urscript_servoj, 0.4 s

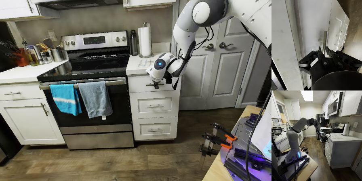R joints -4 48 -9 -97 -101 163 41, 723 -169 -137, 51 -49 -71, -52 48 -71, 26. Camera 59 607 321, 69 -58 -44, -67 -74 -7
servoj([-0.0720, 0.8346, -0.1522, -1.6868, -1.7586, 2.8413, 0.7227])
rq_move(179)

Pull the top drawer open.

servoj([-0.0759, 0.8284, -0.1449, -1.6950, -1.7351, 2.8368, 0.7043])
rq_move(255)
